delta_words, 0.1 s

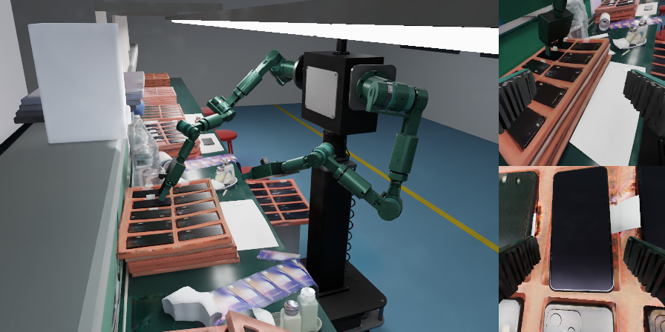R -374 705 1578, -49 84 -23, -24 13 96, 80. L 14 555 1411, -67 43 61, 72 18 67, 80. Camera 841, 0 34 94, 100 0 0

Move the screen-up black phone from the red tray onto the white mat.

R right 1 down 6 away 1 tipaway 0 open 1 L right 1 down 3 tipaway 0
